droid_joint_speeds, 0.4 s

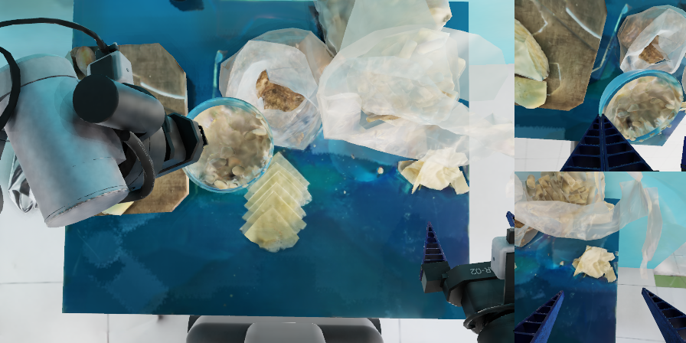R joints 37 -27 6 -141 -15 42 -83, 272 -256 86, 76 11 -64, 14 -99 -1, 103. L joints -60 54 -47 -109 76 89 6, 352 121 155, 5 -15 -99, 36 -92 16, 3. Camera 305 -2 870, 4 4 -100, 1 -100 -4

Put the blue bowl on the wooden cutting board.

[0.00, 0.00, 0.00, 0.00, 0.00, 0.00, 0.00, 0.00, 0.18, 0.28, 0.19, 0.57, 0.10, -0.20, 0.38, 1.00]
